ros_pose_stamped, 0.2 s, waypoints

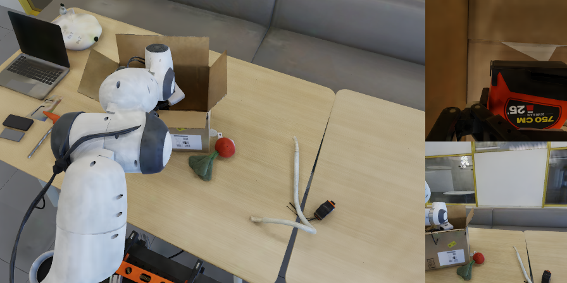R 639 253 68, -13 0 -99, 90 41 -12, 76. Camera 85 -210 1043, 48 23 -85, 42 -91 0
pose: {position: {x: 0.6391, y: 0.2534, z: 0.0681}, orientation: {x: -0.540, y: -0.839, z: 0.036, w: 0.055}}
gripper: {position: 0.0763}

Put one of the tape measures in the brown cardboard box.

pose: {position: {x: 0.6473, y: 0.2594, z: 0.0421}, orientation: {x: -0.542, y: -0.838, z: 0.028, w: 0.056}}
gripper: {position: 0.0361}
